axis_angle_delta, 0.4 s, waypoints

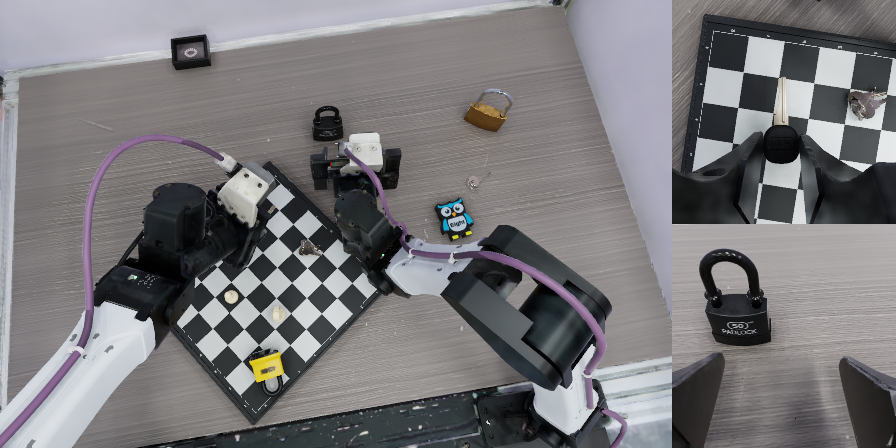R 466 -82 58, 99 -10 -14, -10 -99 3, 86. L 351 96 90, 52 -53 -67, -72 -70 0, 26. Camera 152 0 755, 26 -4 -96, -16 -99 0

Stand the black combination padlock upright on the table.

right position: -6.2 -8.3 2.8; rotation: 0.15 -0.19 -0.97 10.1; gripper: 8.7
left position: 3.9 -7.2 1.1; rotation: -0.08 -0.02 -1.00 4.1; gripper: 0.0
